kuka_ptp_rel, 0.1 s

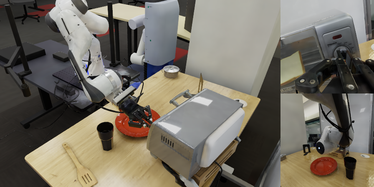R joints -71 54 44 -107 146 140 3, 696 -323 177, 97 -16 -17, -21 -94 -29, 14. Camera 1080 -918 808, -50 67 -55, 80 59 -1

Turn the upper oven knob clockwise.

PTP_REL {A1 -0.32, A2 0.18, A3 0.30, A4 -0.02, A5 -0.03, A6 0.16, A7 -0.32}
GRIP(4.2)
